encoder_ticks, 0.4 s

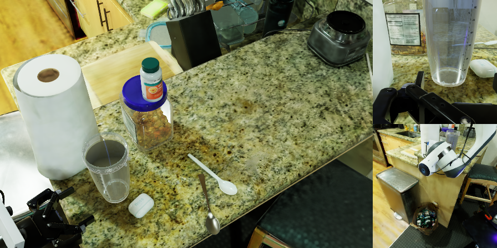R joints 17 35 32 -110 -92 76 -36, 579 203 51, 59 -80 -11, -80 -59 -2, 88. Camera 173 2 839, 62 -5 -78, -5 -100 2
2242,2451,2417,793,1004,2909,1633,88

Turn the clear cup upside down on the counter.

2242,2454,2412,793,984,2923,1613,88
